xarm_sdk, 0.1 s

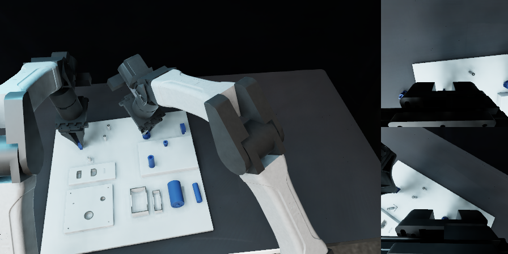R 458 39 35, 43 27 -86, 54 -84 0, 13. L 448 220 29, 17 -1 -98, -7 -100 -1, 7. Camera -115 0 707, 64 -10 -76, -15 -99 0
right.set_servo_cartesian([457.6, 38.7, 34.6, 179.8, -30.8, 32.7])
right.set_gripper_position(144)
left.set_servo_cartesian([447.9, 219.6, 28.6, -179.7, -10.0, -3.8])
left.set_gripper_position(82)

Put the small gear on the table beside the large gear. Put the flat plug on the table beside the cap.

right.set_servo_cartesian([457.6, 38.2, 35.9, 179.6, -30.8, 32.6])
right.set_gripper_position(0)
left.set_servo_cartesian([447.8, 219.6, 30.9, -179.7, -10.0, -3.8])
left.set_gripper_position(0)
